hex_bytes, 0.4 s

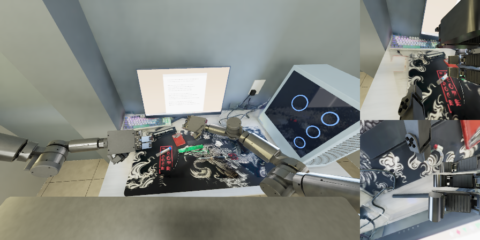R 101 668 530, 21 94 26, 56 11 -82, 23, tips -59 -71 133, -67 -111 133, -33 -103 109, -5 -90 65. L -220 549 337, -17 92 36, 81 -8 58, 80, tips -58 68 138, -75 157 130, -53 183 130, -11 105 32. Base. Camera 696, 1 72 69, 100 -1 0

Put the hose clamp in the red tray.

7067D57878047FC7FED7B8008008008008008008008008008008008008008008008008008005AE800800800800800800800800800800800800800800800
